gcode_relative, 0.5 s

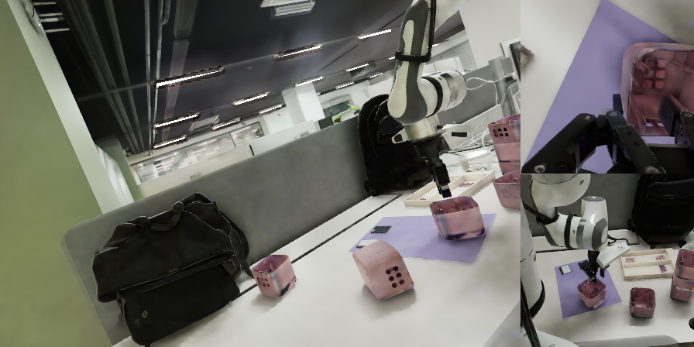R 455 -67 109, -4 3 -100, -72 69 5, 36. Camera -83 600 399, 95 -30 -7, -31 -88 -36

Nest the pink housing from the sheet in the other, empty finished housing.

G91 G1 X-2.4 Y-0.1 Z-17.5 A0.0 B0.0 C0.0 S34.2
